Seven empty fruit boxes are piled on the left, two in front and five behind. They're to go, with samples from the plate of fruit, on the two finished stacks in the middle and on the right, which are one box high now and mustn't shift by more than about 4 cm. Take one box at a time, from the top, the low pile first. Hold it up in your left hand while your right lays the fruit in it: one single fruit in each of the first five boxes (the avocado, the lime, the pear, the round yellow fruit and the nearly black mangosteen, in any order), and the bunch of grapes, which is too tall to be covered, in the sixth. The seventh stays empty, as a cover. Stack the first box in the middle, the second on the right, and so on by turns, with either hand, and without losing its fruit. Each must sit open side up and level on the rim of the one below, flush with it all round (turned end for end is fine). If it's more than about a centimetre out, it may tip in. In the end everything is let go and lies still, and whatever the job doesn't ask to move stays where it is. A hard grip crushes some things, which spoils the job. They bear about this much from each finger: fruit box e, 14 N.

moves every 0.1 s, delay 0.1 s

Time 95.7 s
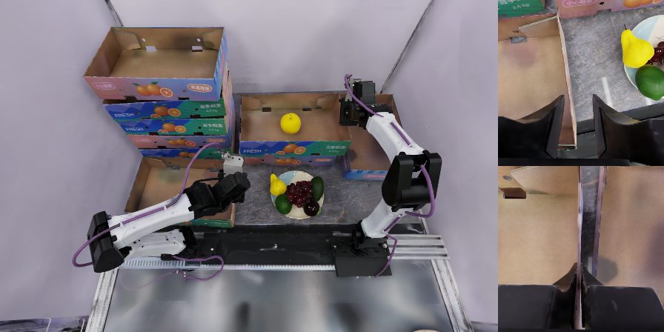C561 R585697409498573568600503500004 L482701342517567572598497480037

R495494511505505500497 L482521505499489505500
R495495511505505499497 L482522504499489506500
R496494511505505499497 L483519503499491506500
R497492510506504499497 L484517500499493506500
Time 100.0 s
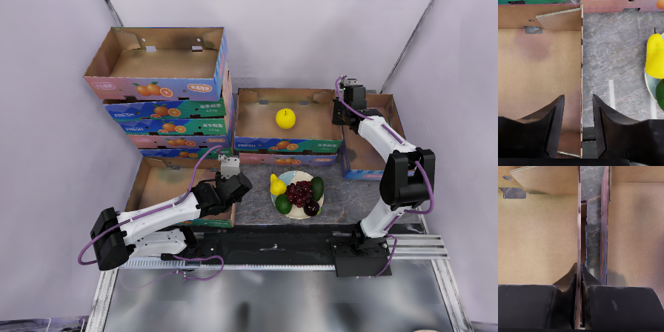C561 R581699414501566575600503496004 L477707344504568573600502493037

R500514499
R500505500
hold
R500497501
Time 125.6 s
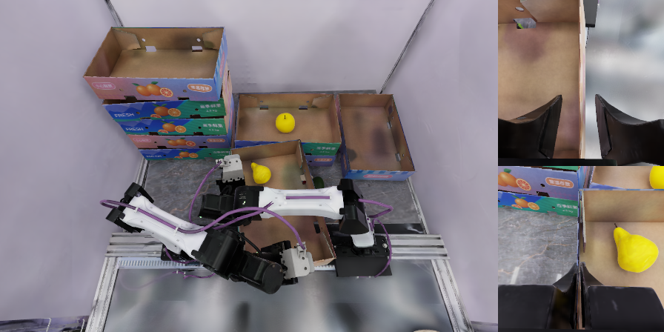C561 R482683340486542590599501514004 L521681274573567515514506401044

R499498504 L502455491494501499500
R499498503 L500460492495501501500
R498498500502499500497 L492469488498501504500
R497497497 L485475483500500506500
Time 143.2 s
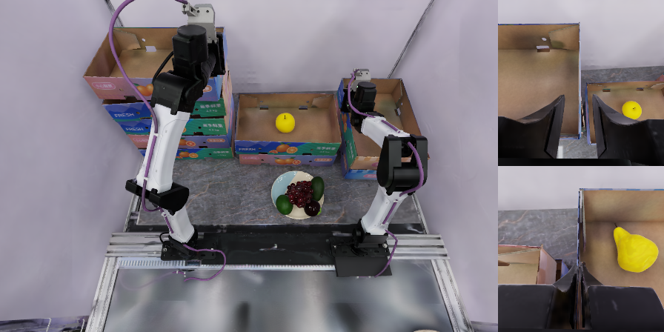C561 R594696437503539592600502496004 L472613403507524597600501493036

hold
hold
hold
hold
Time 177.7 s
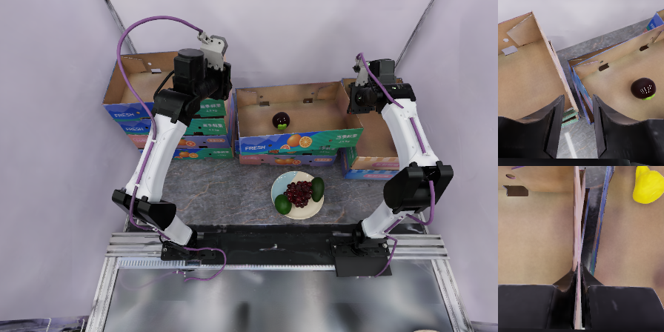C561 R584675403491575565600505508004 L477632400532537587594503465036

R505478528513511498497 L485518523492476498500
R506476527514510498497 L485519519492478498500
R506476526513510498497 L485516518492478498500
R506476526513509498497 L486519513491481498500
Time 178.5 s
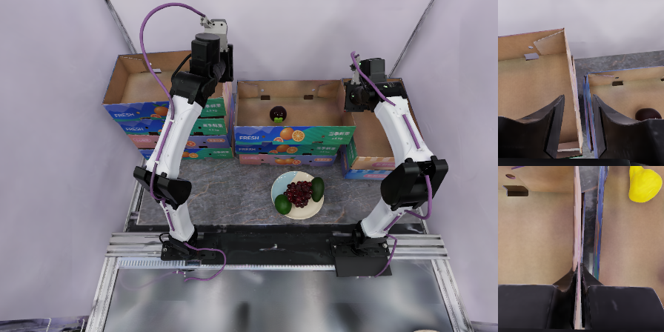C561 R583676406498575566600504499004 L475632415509536593599502490036

R505478524513506499497 L489521502491486499500
R505478524513506499497 L489523502490487500500
R505479524512505499497 L489523501490488500500
R505478523512505498497 L489523498490489500500
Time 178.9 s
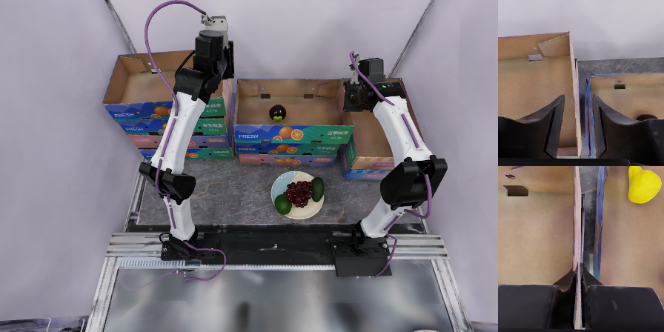C561 R583676407499574567600504497004 L475632419504535594600501496036

R505478522512505498497 L489524494490490500500
R506478520512504498497 L490522492491491500500
R506478520512504498497 L491520492491492499500
R506478520512504499497 L492520492491493499500
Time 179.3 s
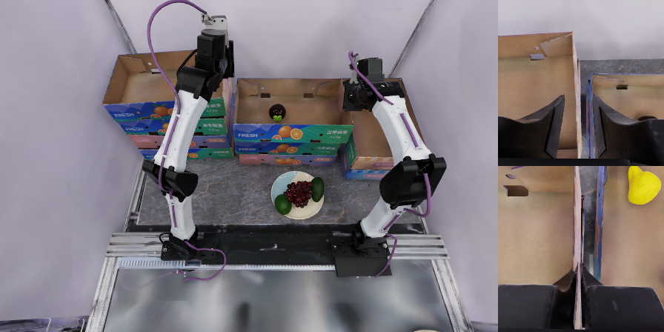C561 R583676408500574567600503497004 L474632419501536593600502498036

R506479519512504499497 L492520492491493499500
R504480517511503499497 L493519493492494500500
R503484512508502500497 L494517495493495500500
R501489508505501500497 L496512496495497500500
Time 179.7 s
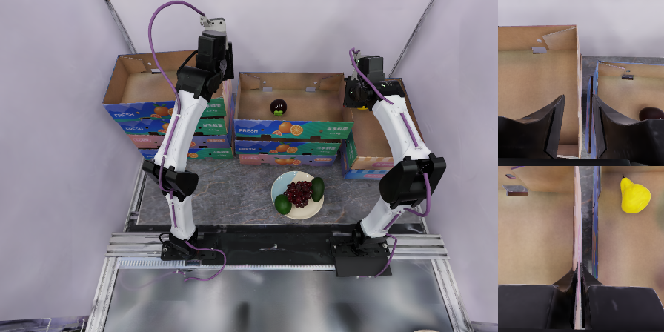C561 R584673411503570572600502494004 L473635418497540592600501503036

R500494504503500501497 L498509498497499500500
L500504499
R500502499 L500502500
R500503498
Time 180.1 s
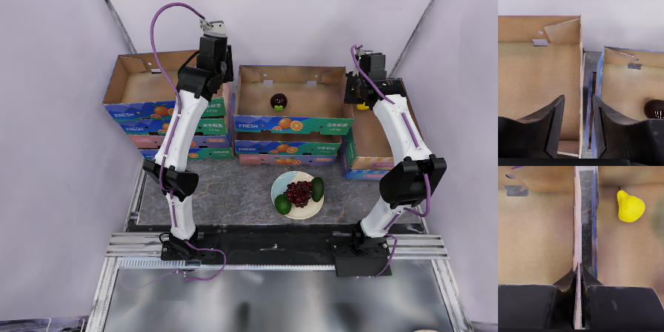C561 R584670413503566575600503494004 L472637418495543590600500505036

R500503498
R500504498
R500503498 L500496499
R499503498 L500494499
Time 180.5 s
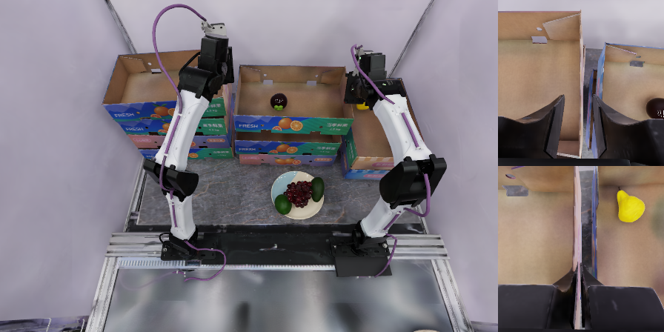C561 R584670413503566575600503494004 L472639418495544589600501505036

R499503498 L500494499
R499503498 L500492499
R499503498 L500492499
R499503498 L500492499
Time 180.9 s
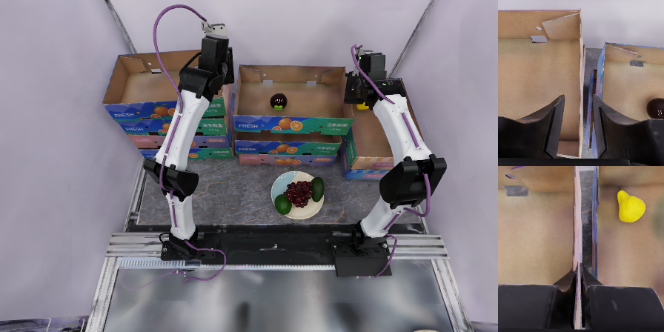C561 R584670413503566575600503494004 L472640418495545589600501505036

R499503498 L500493499
R500503498 L499494498
R500507498 L499494498
R499510497 L499496499
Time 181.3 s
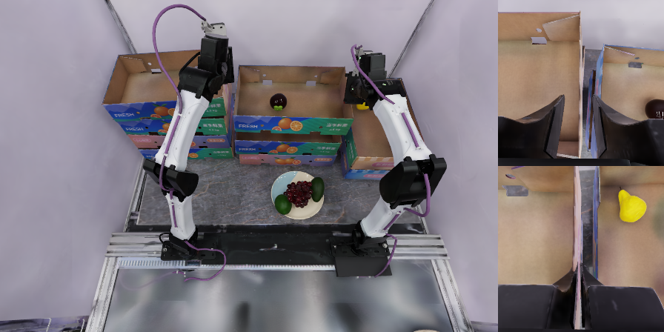C561 R584670413502566575600503494004 L472638418496544590600501505036

R499513497
R499510499501499499497 L501503501
R499503501504499499497 L501504501
R499498503506499499497 L501504501
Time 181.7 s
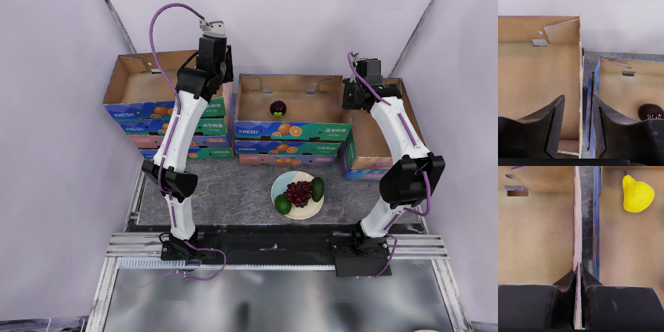C561 R584677411502571571600502494004 L472637417496542591600500504036

R499495502506499499497 L500504502
R499497500505499499497 L500504502
R499499500504499499497 L500504501
R499501499503499499497 L501503501
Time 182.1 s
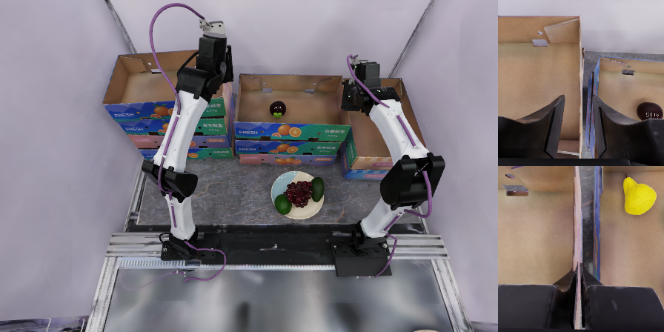C561 R584679412502569573600503494004 L472637417496542591600500504036

L501503501
R500500498 L500503501
R500499497 L500503501
R500499497 L500503501
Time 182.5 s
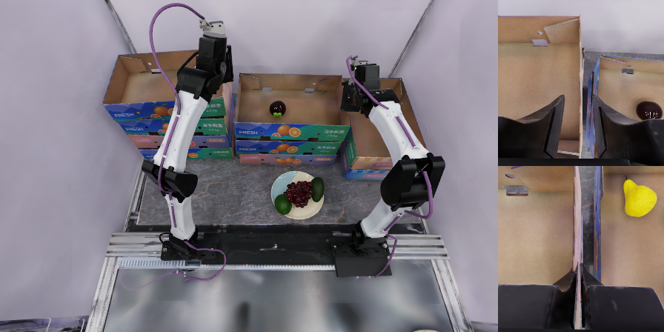C561 R584679413502568574600503494004 L472637417496542591600500504036

R500499497 L501503501
R500499497 L501503501
R500499497 L500503501
R500500497 L500503501
R500500498 L500503501
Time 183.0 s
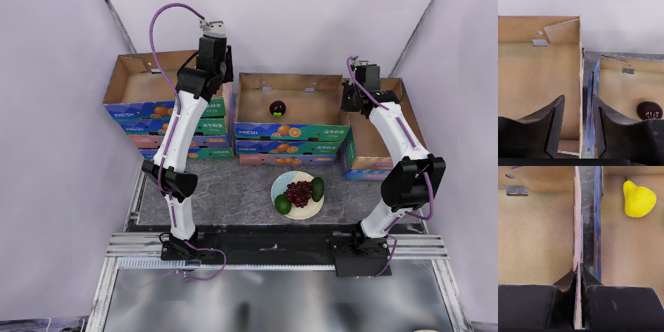C561 R584679413502567574600503494004 L472637417496542591600500504036

R500500498 L501503501
L500503501
L500503501
hold
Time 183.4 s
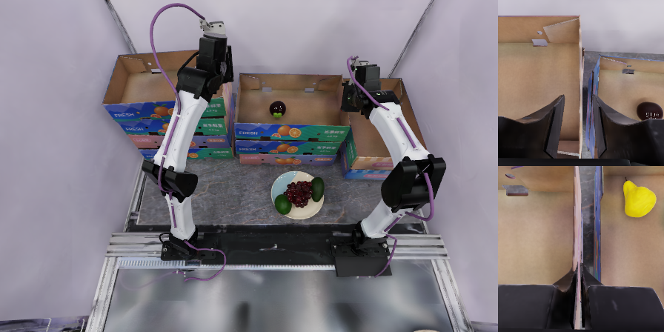C561 R584679413502567575600503495004 L472637417496542590600500504036

hold
hold
hold
hold
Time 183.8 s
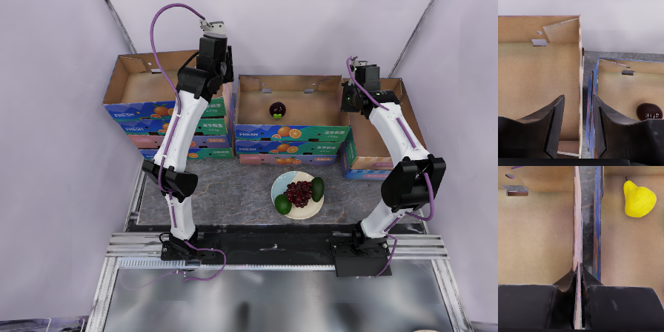C561 R583679412502567574600502495004 L472637417496543590600500504036

hold
R500502499
R500503499
R500503499
R500504500
R500503500500501500527
R500503501500501500527
R500497500500501500523
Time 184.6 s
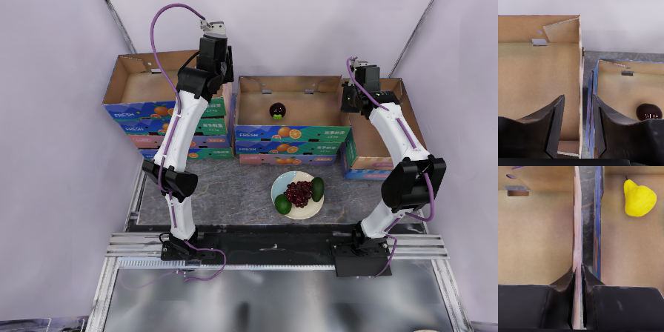C561 R583679412502567574600502496017 L472637417496543590600500504036

R500491499
R500475497
R501459495
R501448494
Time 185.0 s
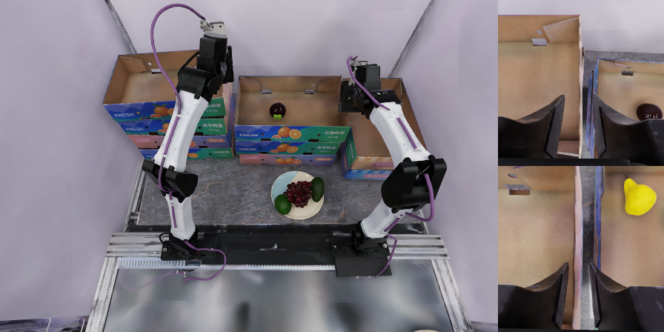C561 R583676411502567574600503496030 L472637417496543590600500504036

R501452491
R496472480494498499500
R492489471491495498500
R488505466488491497500
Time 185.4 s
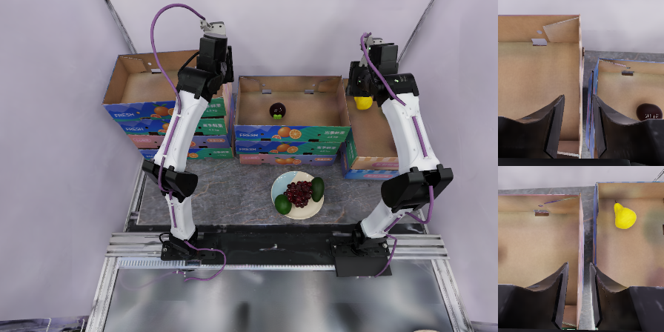C561 R583656409500561579600504497030 L472637417496543590600500504036

R486505463489489496500
R484501460492485495500
R483501459494483494500
R482507456493481493500
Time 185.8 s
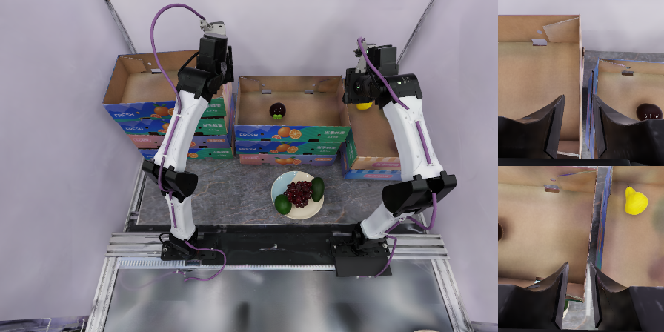C561 R577655399493567574600503507030 L472637417496543590600500504036

R481514456492481493500
R485517467492485494500
R485520469492483492540
R484522470492482491540
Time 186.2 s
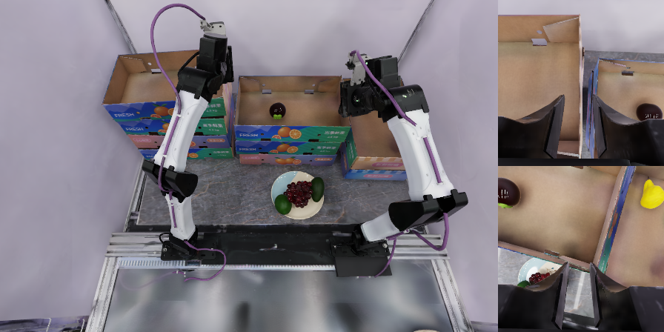C561 R571655386484570570597500523035 L472637417496543590600500504036

R488520477493485492540
R487520478494484491516
R489519482495484490511
R489521482495484490500
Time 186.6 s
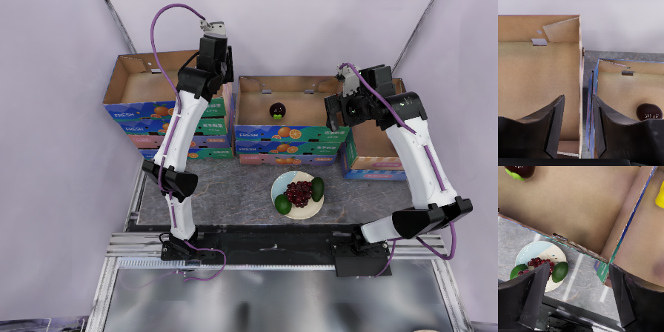C561 R566659379478573564593496537083 L472637417496543590600500504036

R490519483495486491500
R493516486496488492500
R495514488496490493500
R496513489496492493500
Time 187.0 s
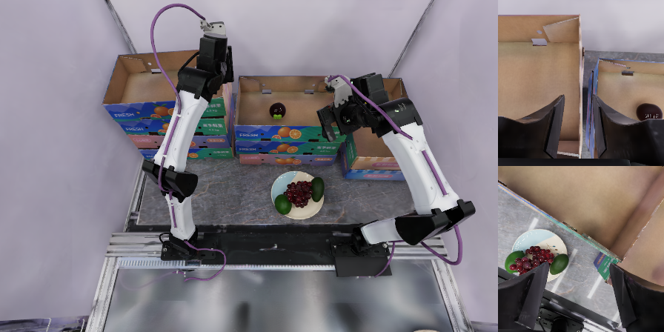C561 R562662374474576560587491549083 L472637417496543590600500504036

R497513491496493494500
R497513491496493494500
R498513492496494494500
R498512492496494494500
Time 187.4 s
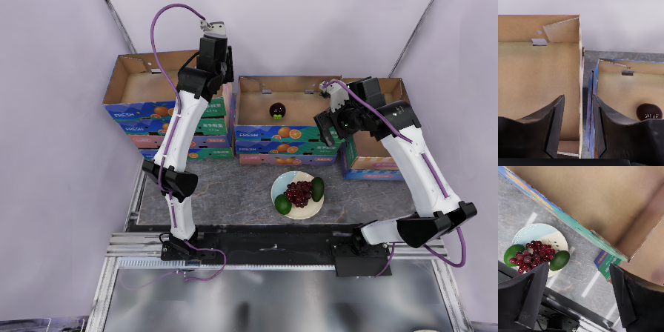C561 R561663372472577558583489554083 L472637417496543590600500504036

R499511494496496495500
R501511496496497495500
R503510498496498496500
R503510499497498496500
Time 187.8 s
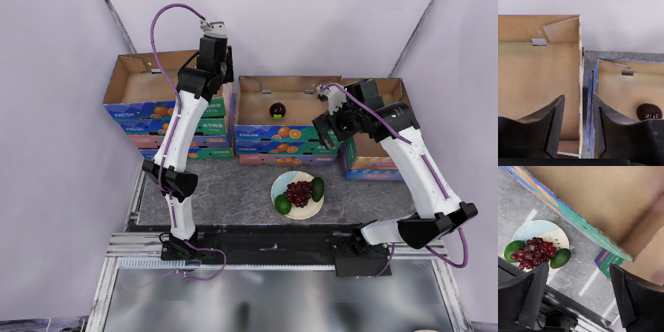C561 R559663370471578556581488557083 L472637417496543590600500504036

R503510499497499496500
R503509499497499496500
R502508500497499497500
R502506501498499497500
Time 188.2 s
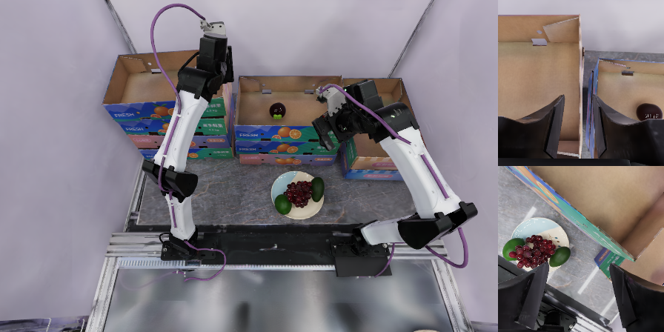C561 R560664369472579555580488558083 L472637417496543590600500504036

R501505501
R500504502
R500503502
hold
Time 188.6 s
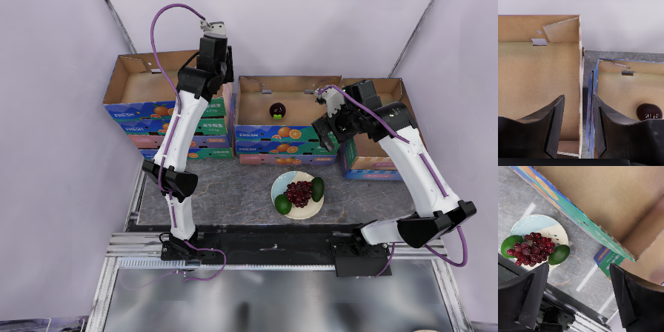C561 R560666369473580553579487559083 L472637417496543590600500504036

hold
hold
R493505490499494497500
R486511481498486493500
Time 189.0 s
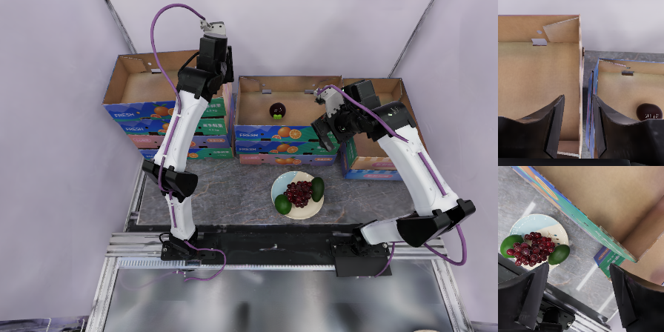C561 R560666369473581553579487560083 L472637417496543590600500504036

R481517473497480490500
R482518471497478488500
R484516472498478488500
R485515473499477488500
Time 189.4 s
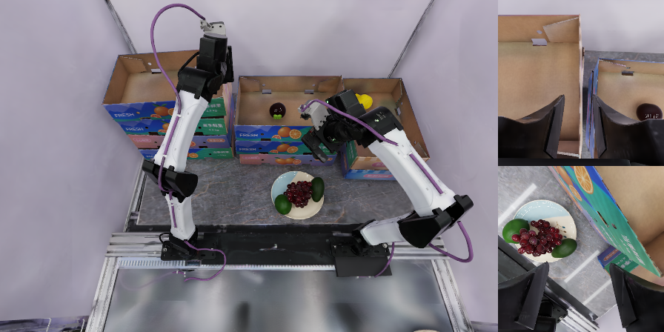C561 R552672362471585543564484575083 L472638417496543590600500504036

R486516474499477488500
R486517475499477487500
R486517476499477487500
R486518478498477487500
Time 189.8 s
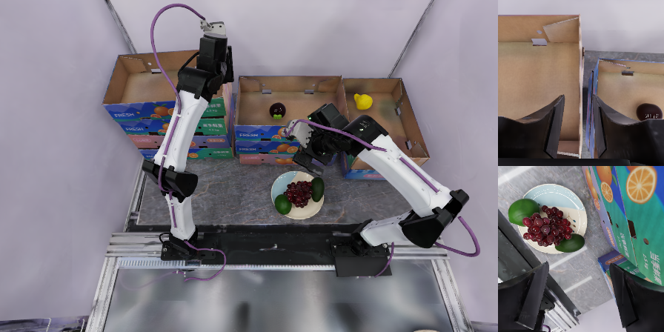C561 R545678354471590534541480589083 L472638417496543590600501504036

R486521480497477486500
R487523481497477485500
R486523481497477485500
R487522480497477485500
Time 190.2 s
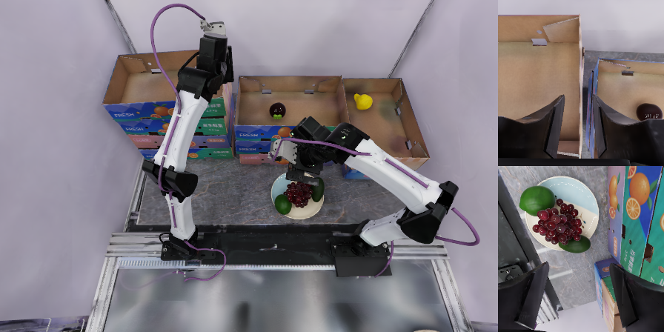C561 R538683348475594525515479597083 L472638417496543590600501504036

R487521482497477485500
R488522482497477485500
R488522483497476485500
R488521483497476485500
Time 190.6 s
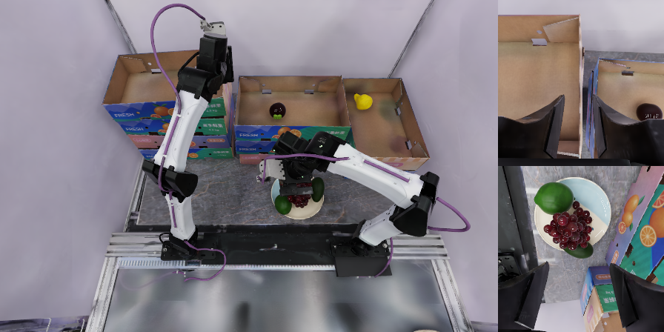C561 R532690342483597517488481598083 L472638417496543590600501504036

R489521483497476485500
R489520484497476485500
R489517485497477486500
R489514487497478487500
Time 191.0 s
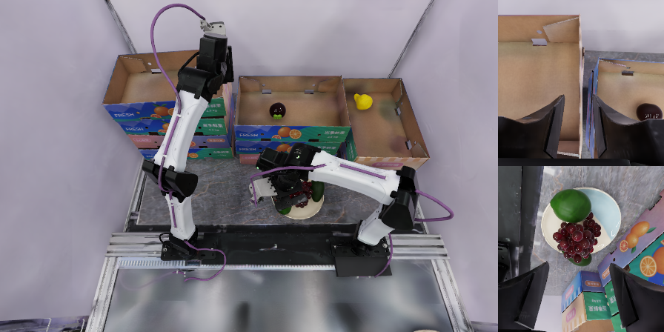C561 R526698336494599510462489592083 L472638417496543590600501504036

R493506492498484491500
R493503493499486492500
R495501494499487493500
R494502494499487493500
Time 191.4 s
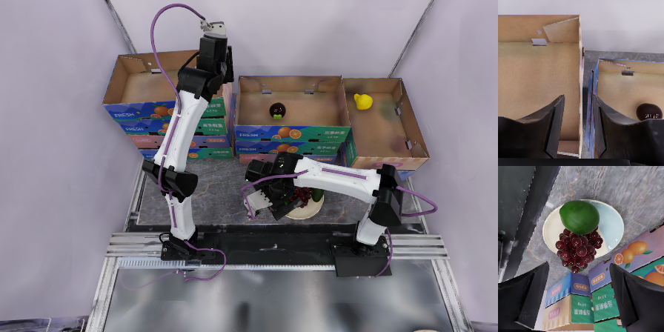C561 R522703333502600507446495584083 L472638417496543590600501504036

R496502495499490493500
R498501496499491494500
R499499496499492494500
R499499496499492494500
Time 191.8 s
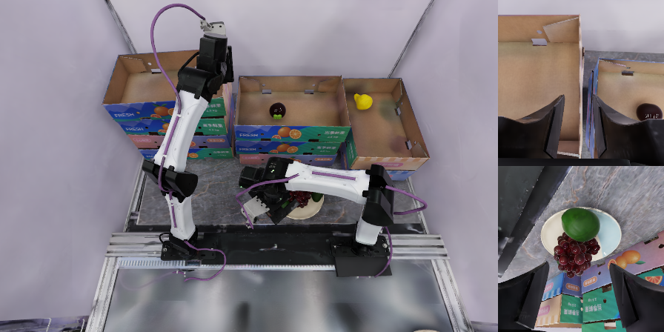C561 R519705331506600507437499578083 L472638417496543590600501504036

R498500496499492494500
R499501496499492494500
R501499497499494495500
R503496498499497496500
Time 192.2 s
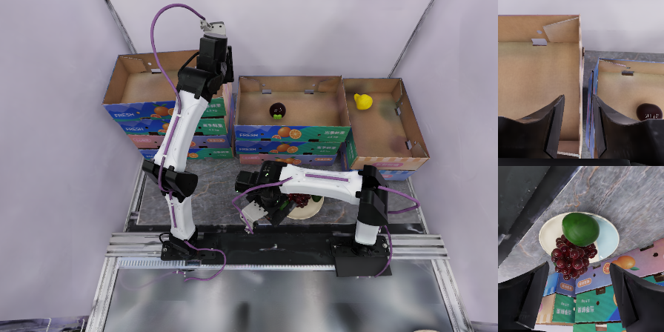C561 R517707329510599506431502572083 L472638417496543590600501504036

R503494500500499497500
R503494500
R504495500
R504495499
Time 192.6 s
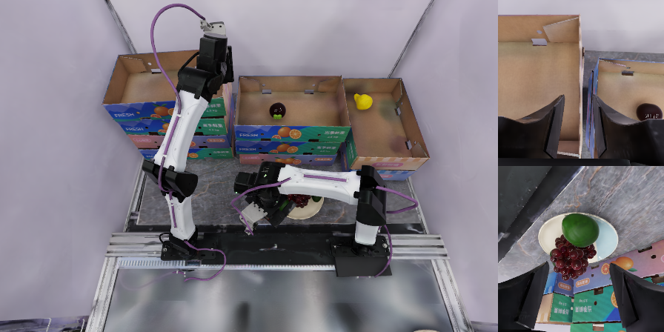C561 R517707329510599506430503571083 L472638417496543590600501504036

R504496499
R503497499
R502499500
hold
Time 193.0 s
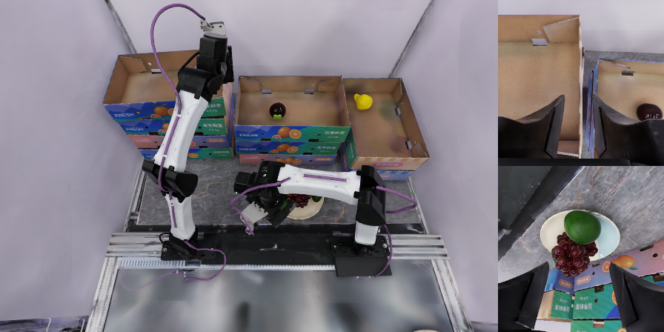C561 R518706329512599506430504571083 L472638417496543590600501504036

hold
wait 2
R499515501 L500508502497500500500
R499530503 L500516504495500500500
R500538503 L500520504494500500500
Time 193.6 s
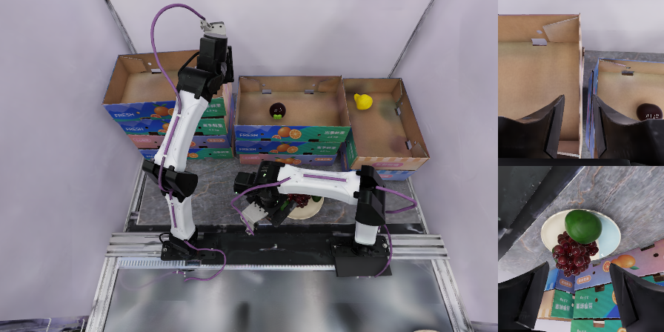C561 R518707329513599506430505571083 L472638418496544590600501504036

R502545506500500501500 L501523504492500500500
R501547509501500503500 L500526503491500499500
R499540510502500504500 L499523504491500498500
R503538514502501504500 L499522504491500497500
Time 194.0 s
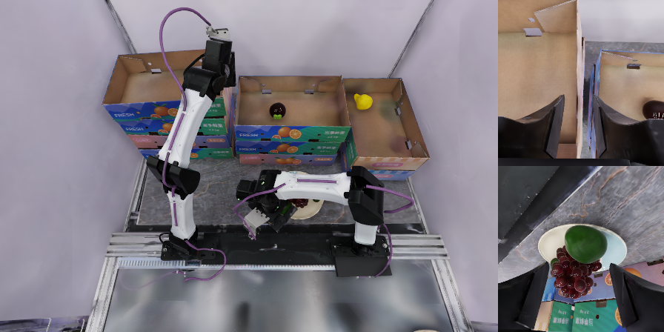C561 R520718329515599506429507570083 L473645419495549587600503504036

R506536518501501504500 L499519503492500497500
R510535519501501503500 L499510500495500496500
R511533518501501503500 L500503499497500496500
R505523513501500503500 L499501498498500497500
